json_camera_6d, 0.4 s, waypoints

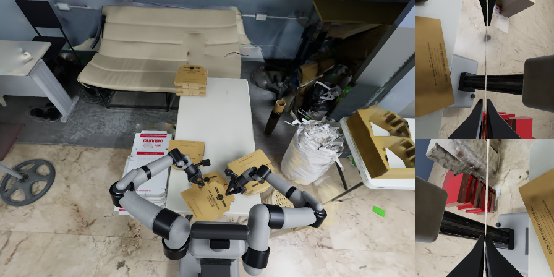R 108 302 1185, -73 67 12, -11 -29 95, 1. L -28 243 1154, 57 76 31, 11 30 -95, 4. Camera 1384, 2 -54 -84
{"right": {"position": [0.108, 0.302, 1.185], "rotation": [-0.676, -0.679, -0.287, -0.114, -0.288, 0.951], "gripper": 0.001}, "left": {"position": [-0.028, 0.243, 1.154], "rotation": [0.813, -0.576, -0.086, 0.113, 0.301, -0.947], "gripper": 0.004}}

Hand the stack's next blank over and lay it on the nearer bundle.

{"right": {"position": [0.107, 0.301, 1.184], "rotation": [-0.678, -0.677, -0.287, -0.113, -0.290, 0.950], "gripper": 0.022}, "left": {"position": [-0.029, 0.241, 1.153], "rotation": [0.811, -0.579, -0.087, 0.109, 0.294, -0.950], "gripper": 0.000}}
